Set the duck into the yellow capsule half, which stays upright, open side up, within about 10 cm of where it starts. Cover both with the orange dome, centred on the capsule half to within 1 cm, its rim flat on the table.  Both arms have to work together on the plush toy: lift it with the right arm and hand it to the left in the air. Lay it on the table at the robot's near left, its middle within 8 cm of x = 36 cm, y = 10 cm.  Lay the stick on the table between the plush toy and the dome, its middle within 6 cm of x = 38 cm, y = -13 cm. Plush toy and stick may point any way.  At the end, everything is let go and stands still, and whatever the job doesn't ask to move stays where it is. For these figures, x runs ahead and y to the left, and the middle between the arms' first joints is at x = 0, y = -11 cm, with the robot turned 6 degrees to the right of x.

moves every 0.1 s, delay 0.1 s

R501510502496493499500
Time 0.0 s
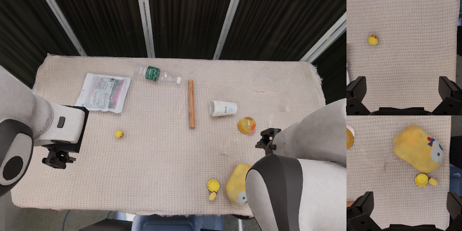C569 R560639269499600498491498400085e552551155 L436634282500600502492502400085e427553162

R501520503492486498500
R502527506490484497500
R502525508491484497500
R503522506491484497500
R502523505491483497500
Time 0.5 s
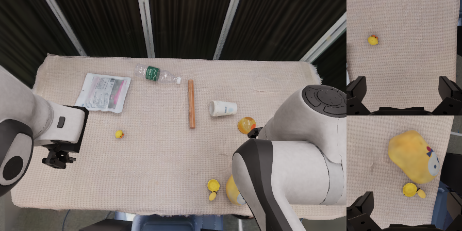C569 R561651271506598483520482404085e554547169 L436634282500600502492502400085e427553162

R502523506491484497500
R502523506491484497500
R503523506491484497500
R503524506491484497500
R503524506491483497500
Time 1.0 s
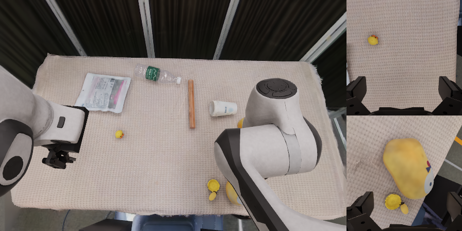C569 R562663273518594470546465419085e554545188 L436634282500600502492502400085e427553162

R502523506491483496500
R502523507491484496500
R502524507491484497500
R503524507491484497500
R503524506491484497500
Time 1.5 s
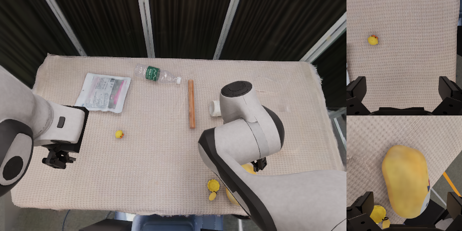C569 R563676275534586462566450444085e553547205 L436634282500600502492502400085e427553162

R501522506492485497500
R501518506493488498500
R502514505494490498500
R502507503497495499500
R501506502498496499500
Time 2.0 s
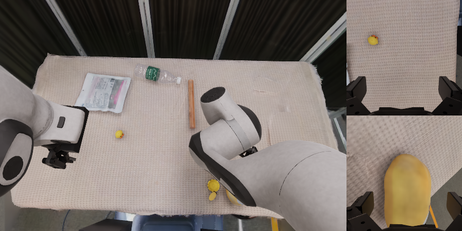C569 R564685277545580460573442465085e551550217 L436634282500600502492502400085e427553162

R501505502498495499500
R501508502497494498500
R500509502497495499500
R501508503497495499500
R501507503497495499500
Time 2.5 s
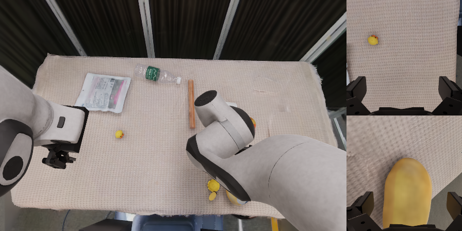C569 R564688278549578461575439474085e551552221 L436634282500600502492502400085e427553162

R500506502498496499500
R500503501
hold
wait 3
R508510495
R514519491
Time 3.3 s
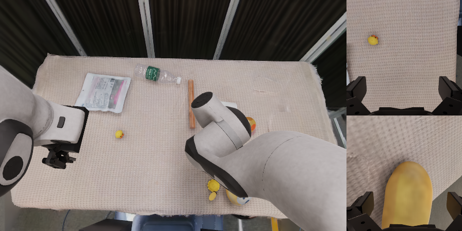C569 R565690278552577461575438478085e551553224 L436634282500600502492502400085e427553162

R515524489
R509517494
R505510497
R506509496
R507511495
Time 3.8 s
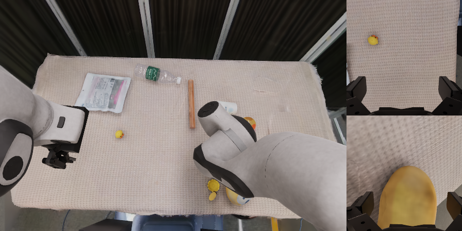C569 R570697274551577461576438478085e552554227 L436634282500600502492502400085e427553162

R505510496
R503507498
R502504498
R503505498
R503506498
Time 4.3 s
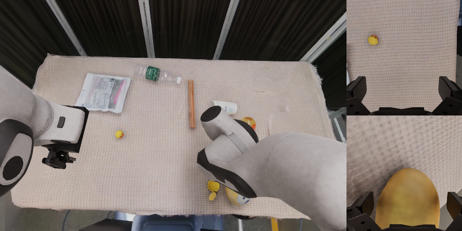C569 R573701272551577461576438478085e552555228 L436634282500600502492502400085e427553162

R504508497
R502506498500501500460
R501503500500501500460
R500500501500500500460
R499501500500500500460
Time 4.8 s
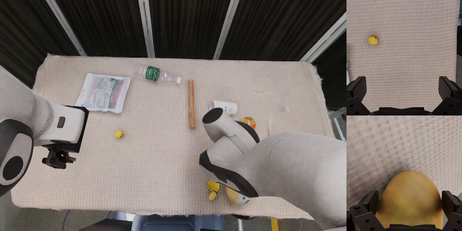C569 R574703272551577461575438478064e553556229 L436634282500600502492502400085e427553162

R499501499500500500460
R499501499500500500460
R499501499500500500460
R499501500500500500460
hold
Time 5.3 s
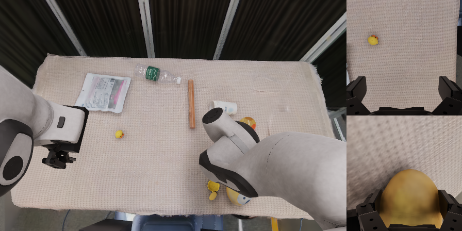C569 R574703272551577461575438478063e553555227 L436634282500600502492502400085e427552164

hold
R499486498500501500490 L510505503497496497500
R499471496500502500490 L519509505494492494500
R499464495500502500490 L522511507492493493500
R492466500500504500490 L521509508493493493500
R485472504499506500490 L522508507493492493500
R484474507499506500490 L520508506493493494500
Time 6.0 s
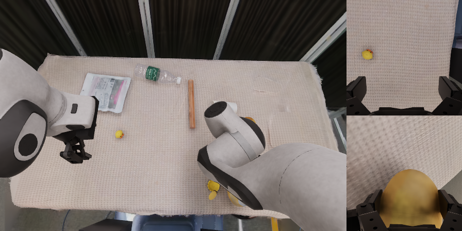C569 R570689272549577458574438472063e552551220 L446639284513599491506490401085e427549174

R480477510499505500490 L521510507493493494500
R477483512499506500490 L522509507493492493500
R475486513499506500490 L520509506494493493500
R475489516499506500490 L520509507493492493500
R474491516499506500490 L522509508493491493500
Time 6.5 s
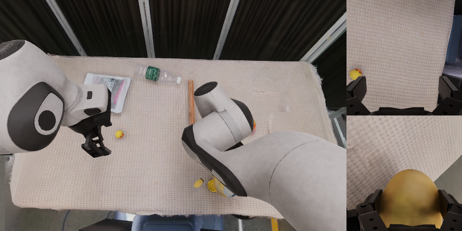C569 R560681278545577454571438466063e550551220 L456644287525595482516478404085e428546185

R475493516499505500490 L521509507493493494500
R474492516499506500490 L521509507493493494500
R474492517499507500490 L522509508493492493500
R475492517499506500490 L520509507494493493500
R473493517499505500490 L521510507494493493500
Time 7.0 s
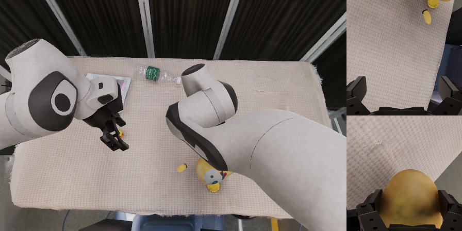C569 R545678288539577449566438457063e547556229 L468650290540588474527462412085e429545197

R473492516499506500490 L522509507493491493500
R475492516499506500490 L520509507493492494500
R475492517499505500490 L520510508494493494500
R475493516500506500490 L521509508494492493500
R476492515499505500490 L519509507494493493500
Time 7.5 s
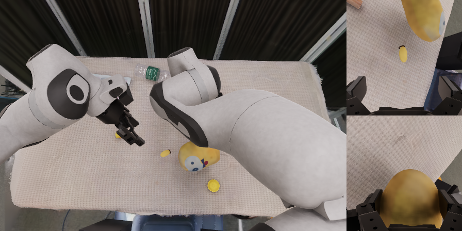C569 R532676295534577446562438451063e544561236 L477654293553580471534449421085e431545206

R486494509499503500490 L511506505497496496500
R490496507499503500490 L509503505498497497500
R489495507 L510503503497496497500
R487494508499502500490 L511506503496497497500
R489495506499502500490 L509505503497498498500
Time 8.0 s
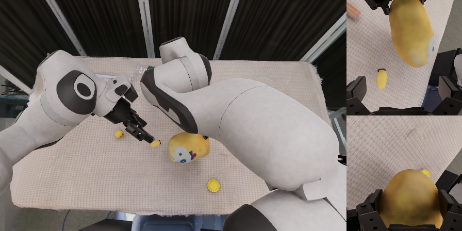C569 R524674301530577443559438448063e542565241 L484657295562573470536441428085e432546212

R493496504500502500490 L507502504498498498500
R495496504500502500490 L506501502498498498500
R494495503 L505503501498498498500
R494496504499502500490 L505503502
R494496504 L506502502499498499500
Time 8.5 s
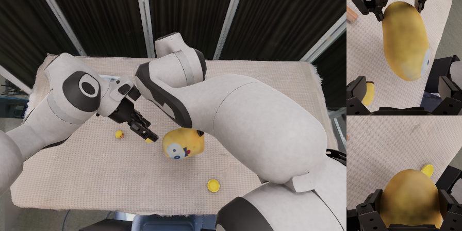C569 R520674303529577443557438446063e541567243 L486658296565570470536437431085e433546216

R496496503 L505502502
R498497501 L503502501
R500497499
R501497499
R501497500
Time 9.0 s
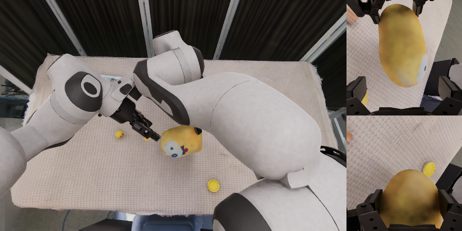C569 R519673304528576442557438446063e540568244 L487658296565570471537437432085e433546216

R500498500
hold
hold
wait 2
L509510494501500499500
L515518489503499499500
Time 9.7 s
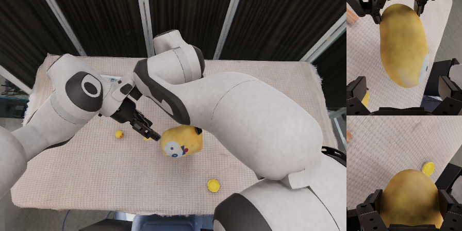C569 R519673304528576442557438446063e540568244 L488659296566570471537437432085e434546216

L517522486504499499500
L510512491503499499500
L507506496
L507506498
L509509496
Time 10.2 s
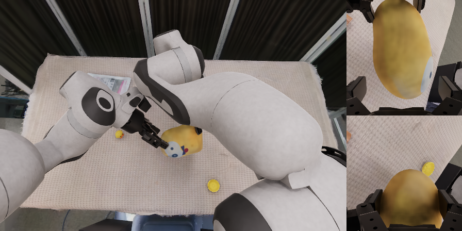C569 R519673304528576442557438446063e540568244 L495666292567570474537439430085e435547217

L507508497
L504506498
L502503499
L503504498
L504505498
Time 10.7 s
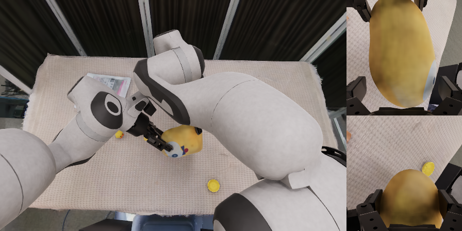C569 R519673304528576442557438446063e540568244 L497669291567570474537439430085e436547218

L505506498
L503504499
L501501500500500500460
L500499500500500500460
L500499500500500500460
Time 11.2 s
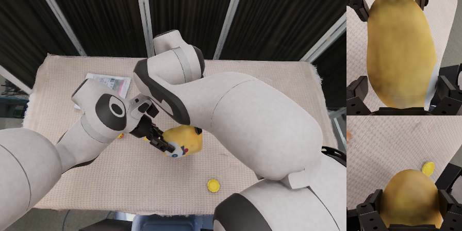C569 R519673304528576442557438446063e540568244 L499671290567570474537439430076e437547219

L499500500500500500460
L499500500500500500460
L499500500500500500460
L500500500500500500460
hold
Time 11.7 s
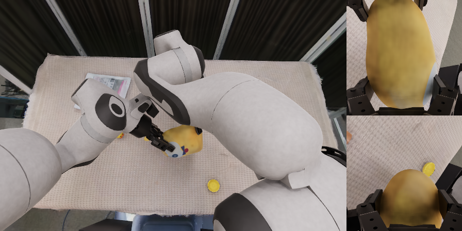C569 R519673304528577442557438446063e540568244 L499671290567570474537439430065e437547219

R500499500500500500522
R499499500500500500522
R499497501500500500522
R499497502500500500516
R496488512501500501508
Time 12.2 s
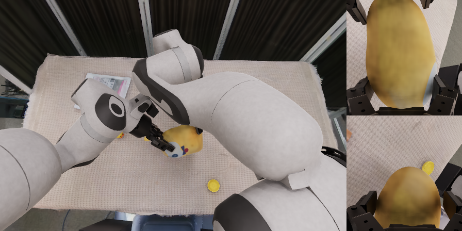C569 R519672304528576442557438446081e540568244 L499671290567570474537439430065e437547219

R493480520502498502500
R493480520
R498493517502495502500 L485502496
R502506519504492505500 L471505493
R502507522506491506500 L462505491
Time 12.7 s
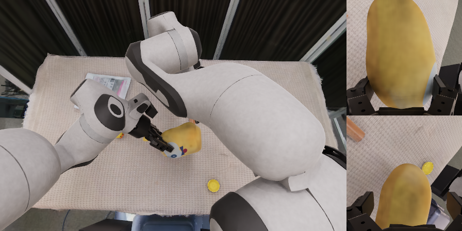C569 R516665312528580447565443449084e539569244 L493673289567570475537439430065e436547219

R503506521506492506500 L465503491
R505509520506491505500 L469504491499501500490
R506513518506491505500 L469505491
R506515517506492506468 L467504492
R506514517506491506468 L466504491499500500490
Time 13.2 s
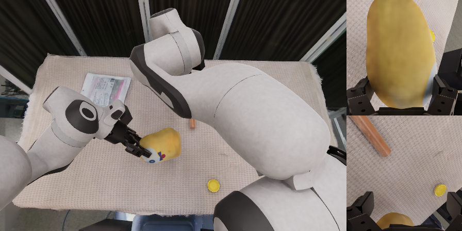C569 R517668321527587458577455455083e541569244 L478675286567570474537438430065e432547218

R507514517505491506471 L467504490
R506515517505491506480 L467504491
R506515517506491506489 L467504492
R506516516506492506500 L468504491
R506516514506492506500 L467505491499500500490
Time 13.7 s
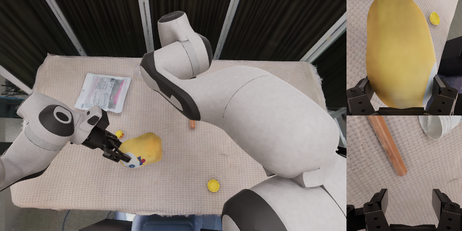C569 R519675330521594472589469466052e544568244 L458678281567570473537438431065e428547217

R506515516506491506500 L467505491
R507515515506491505500 L468506492
R506516514506491506500 L468506492499501499490
R505517515506491506500 L467507492
R506517514505492506500 L467507493
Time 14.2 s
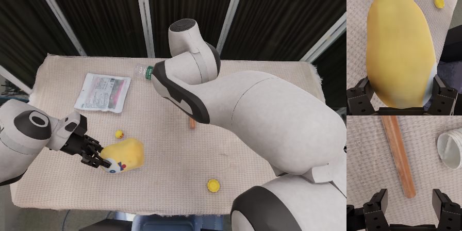C569 R521681337514598484596483479053e547568245 L441682277566570472537437432065e425548220

R505518514505491506500 L470512493499500500490
R504519514506491507500 L474516494
R504518512506492506500 L478518495
R503511506503496503500 L486510498
R501511505503496503500 L496509499
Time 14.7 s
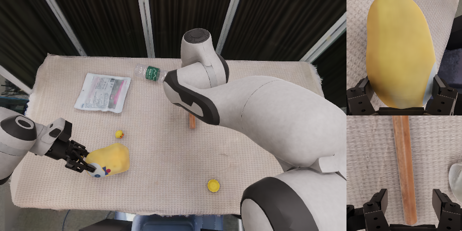C569 R523689342507600493599493491053e551569246 L428689274566569472537436432065e422550228

R500512505504494504500 L501512500
R503516505504495505500 L501516500499500500490
R504514504503496504500 L501514501
R501509505502496503500 L500508502
R500507503502497502500 L500506501
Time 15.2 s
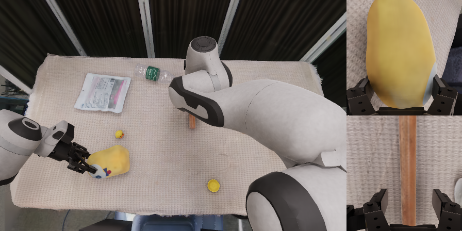C569 R523693344501600498600499500053e552570247 L429695274566569471537436433064e421552233

R501505502 L500507500
R502503502 L500508501
R502502501 L500508501
R501502501 L500505501
R502502501 L500502501500500499521
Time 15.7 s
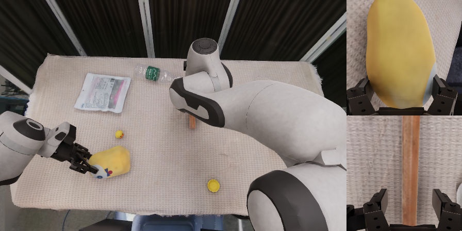C569 R523694344500600499600500501053e553571248 L428699274566569471537436433064e421554236

R501502501 L500500501500500499521
L501500500500500499521
L501500500500500500513
hold
hold
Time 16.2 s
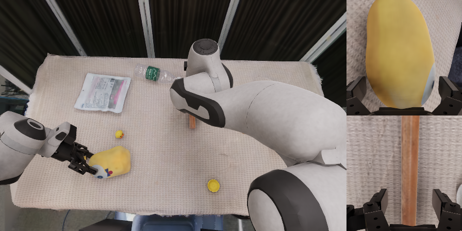C569 R523695344500600500600500501053e553571248 L429699275566569470537436433085e421554236

hold
R500512500 L490490504
R500524500500501500500 L480479508
R500528500 L477475509
R500520501 L477476505
R500511502 L479478502
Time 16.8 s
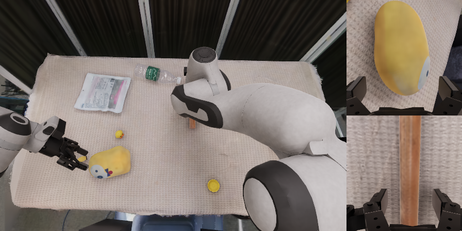C569 R523704344499600500600501501053e553575252 L420690278566569471537436433085e419552232

R500509501 L479478502
R500510501 L478475500
R500508501 L478476497
R500504501 L479478498
R500502501500501500460 L478476497
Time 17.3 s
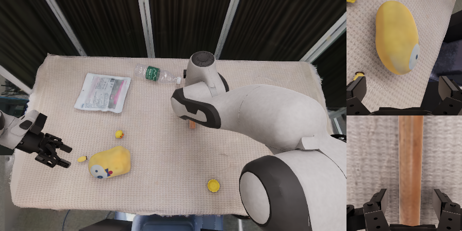C569 R523708344499600500600501501053e553577253 L409678278566569471537436433085e417551227

R500501501500501500460 L479478496
R500500501500500500460 L480479496
R500501500500500500460 L488487497
R500501500500500500468 L492490497
R500501500500500500475 L492491498
